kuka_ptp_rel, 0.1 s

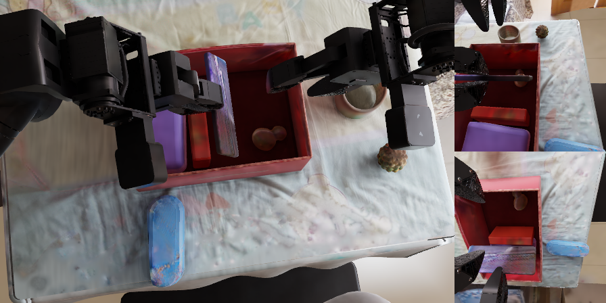R joints -56 -47 56 -88 23 -56 61, 431 -99 207, 2 54 -84, 2 84 54, 71. L joints -58 36 -59 -91 -23 -43 -72, 427 13 206, -1 -46 -89, 1 89 -46, 7. Camera 200 24 1014, 19 -3 -98, -14 -99 0

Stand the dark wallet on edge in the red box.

R: PTP_REL {A1 1.77, A2 -1.55, A3 -0.53, A4 -2.71, A5 1.00, A6 0.95, A7 3.96}
R: GRIP(72.2)
L: PTP_REL {A1 -2.46, A2 -4.55, A3 -3.37, A4 2.71, A5 -0.82, A6 3.08, A7 -6.00}
L: GRIP(0.0)
